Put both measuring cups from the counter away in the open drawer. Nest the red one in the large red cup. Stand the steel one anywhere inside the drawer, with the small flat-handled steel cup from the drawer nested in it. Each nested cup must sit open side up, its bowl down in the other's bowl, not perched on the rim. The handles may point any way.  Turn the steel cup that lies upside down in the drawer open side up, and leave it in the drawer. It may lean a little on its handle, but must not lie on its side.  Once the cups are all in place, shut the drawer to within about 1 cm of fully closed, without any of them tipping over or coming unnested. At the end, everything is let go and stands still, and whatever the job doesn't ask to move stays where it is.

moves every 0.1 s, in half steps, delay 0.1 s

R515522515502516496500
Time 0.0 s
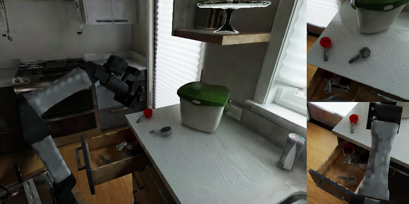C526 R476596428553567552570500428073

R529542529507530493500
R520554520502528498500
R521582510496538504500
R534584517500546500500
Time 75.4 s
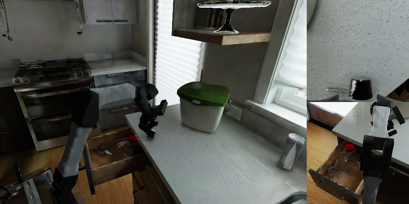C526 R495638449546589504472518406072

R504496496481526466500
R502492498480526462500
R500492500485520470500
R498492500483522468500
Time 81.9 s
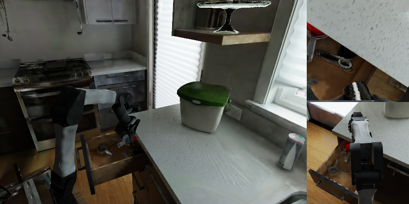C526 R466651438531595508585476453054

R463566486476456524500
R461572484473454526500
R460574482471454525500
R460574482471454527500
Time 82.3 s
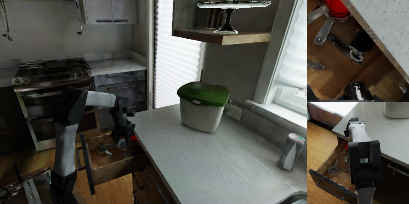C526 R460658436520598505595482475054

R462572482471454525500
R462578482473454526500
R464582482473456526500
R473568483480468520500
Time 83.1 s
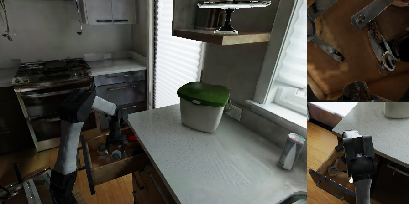C526 R451674433502600493600498510054

R497552492490496503500
R499546494492496503500
R499544494492498503500
R499544492492498503500
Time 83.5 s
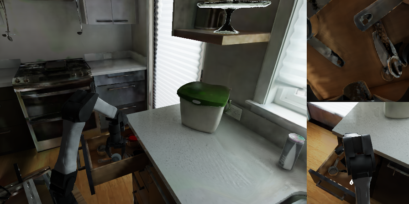C526 R450678432501600492599500512054

R499544492492498503500
R497544490490498503500
R499536492492498503500
R499530492492498501500
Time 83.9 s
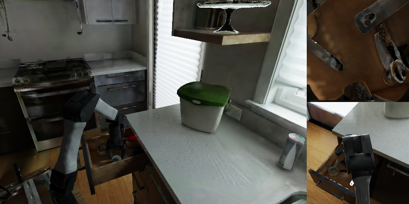C526 R450681432501600491599500512054

R499526494492498501500
R499526494492500501500
R501524494492500501500
R501524492492500501500
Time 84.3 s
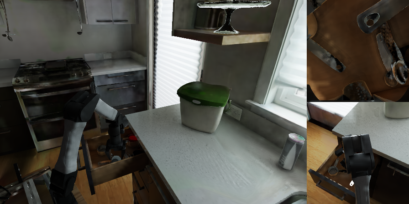C526 R450682432501600491599501513054

R502520496
R504510500
R504502502
R504500504
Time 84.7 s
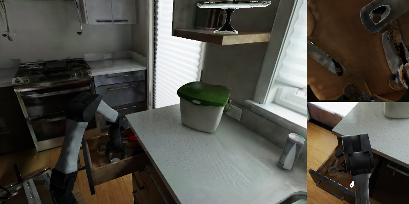C526 R449685431499599488599502513054

R506500505
R504500504
R504500504
R504500504
R504500504
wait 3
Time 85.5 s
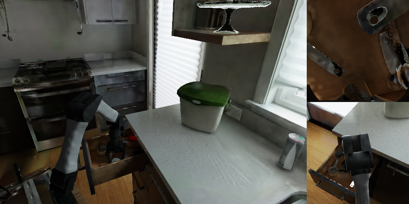C526 R450685431500599487599501513054

hold
R500500500502500500516
R500500500502500500516
R498500498500500502511
R498498496
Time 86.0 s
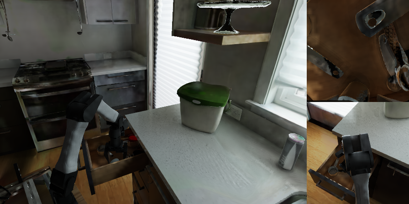C526 R450685432501599488599501513072

hold
hold
R502466516506500499500
R507436535510500497500
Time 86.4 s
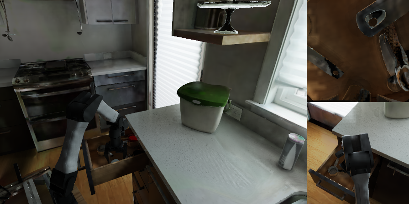C526 R450685432500599488599501513071

R500412542517504494500
R491396547523508492500
R463394529529520491500
R442400519535532489500
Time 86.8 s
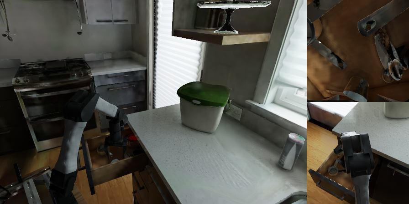C526 R449676435501600490599500513071

R429404509537540490495
R420416496535546491495
R418430496537548492493
R418438492537550492500
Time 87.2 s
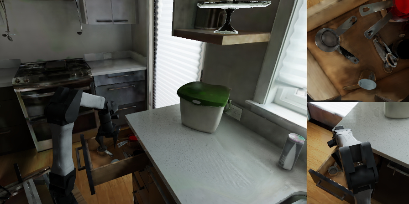C526 R439661438507599509600493498063

R417448488535552491493
R419458484535554491493
R449474483525542494493
R450482479525544494489
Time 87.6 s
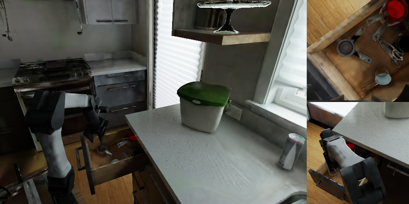C526 R424653438514596525597492479051

R444488481529546491490
R452490479523538492495
R450494481525540492491
R450502481527544491487
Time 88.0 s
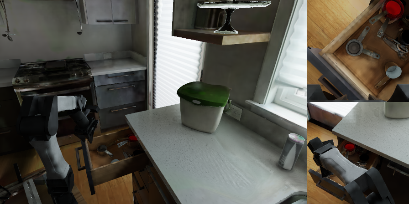C526 R414652437521592533593492465036

R456506478523540492500
R456502482527542493491
R459496486529542491487
R457496486531540491500
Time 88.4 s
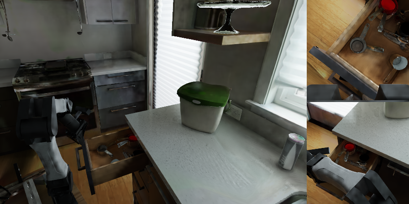C526 R404653435530587538587491452014

R479496488525534494500
R491498489521532494490
R493500487519528494493
R487502489517524494495
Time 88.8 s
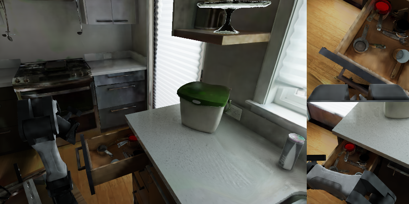C526 R397652434537582544581494442006

R489504491515522495495
R493506493513520495500
R494502495512518497500
R492500495512516497500
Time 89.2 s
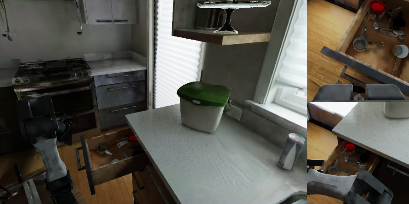C526 R394653433542579545577496436000

R490498497512514497500
R492496499512514497500
R496494504510512499500
R499490506510510501500
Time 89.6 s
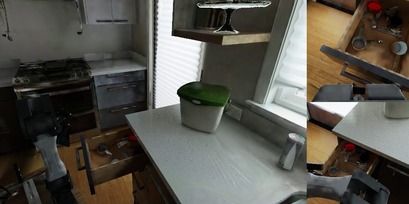C526 R392654431545577545574496433000

R501488508508506501500
R501488506506504501500
R499488506506504501500
R499488506506504501500
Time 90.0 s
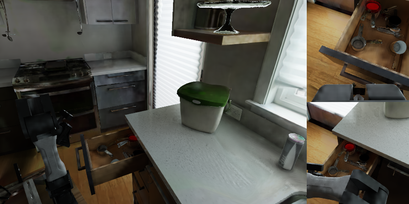C526 R392654431546576545573496431000

R499490506506504501500
R500492504
R500496502
hold
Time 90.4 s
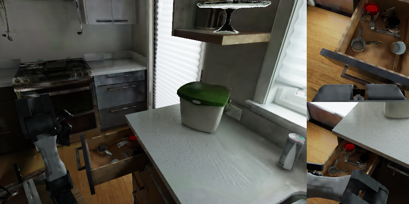C526 R392653432547575546571498430000

hold
hold
R490526499504500496500
R480554498507500493500
R476582494507502489500
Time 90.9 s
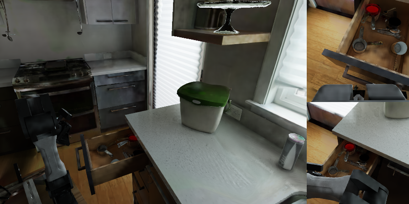C526 R390653433546574549572501430000

R498580480499506486500
R512586479501508486500
R513588487507508487500
R518596484506506484500
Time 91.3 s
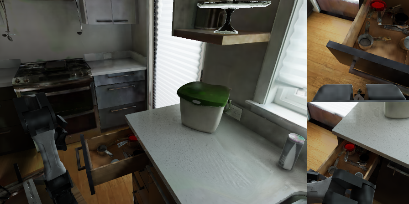C526 R385664434549570552571503430000

R536598481502506482500
R547594490504506482500
R547570488500504484500
R561540492495502485500
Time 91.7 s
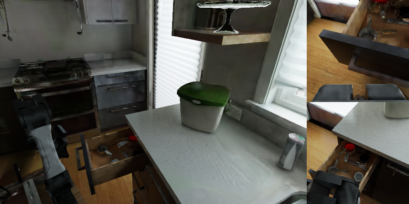C526 R385677435552564556570504429000

R572512503497502490500
R583504510495502489500
R586498506493498489500
R590498509493498487500
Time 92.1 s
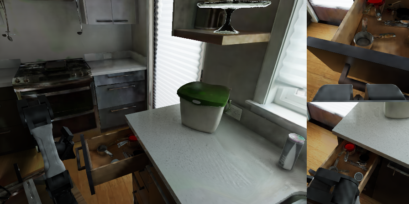C526 R393680439555563556568506427000

R599500512494500483500
R615500517494506479500
R592500503492504479500
R590502501490504479500
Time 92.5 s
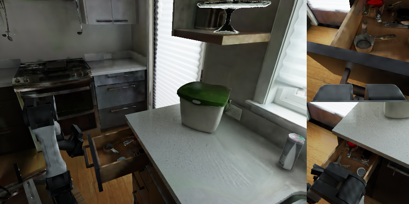C526 R403680445556561556566508425000

R590508501492504481500
R602514506492506481500
R587514496490506483500
R584512500490506481500
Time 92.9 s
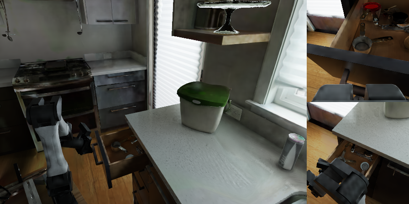C526 R414679450560558555564507424000

R582510508490506483500
R591510519493506485500
R577508511493506487500
R579508514491506487500
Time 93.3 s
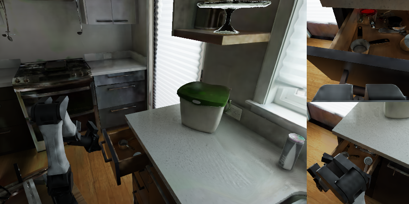C526 R425679455565554554561506421000

R583508518491506487500
R592506527495508487500
R576506519495506489500
R576504519495506489500
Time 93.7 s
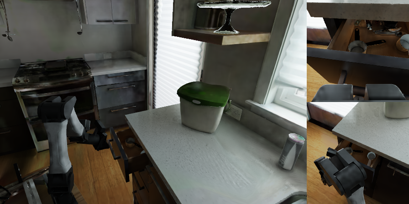C526 R436679460569550552558505419000

R578506520495506489500
R590506527495508489500
R573506519495506491500
R574504519497506492500
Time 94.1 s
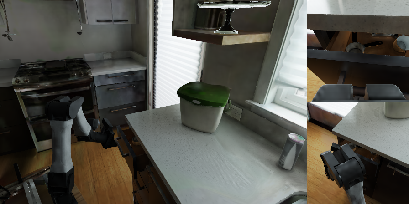C526 R446679465573547550555504416000

R578506522497504492500
R578506524497504492500
R581512516492504495500
R578520505490502497500
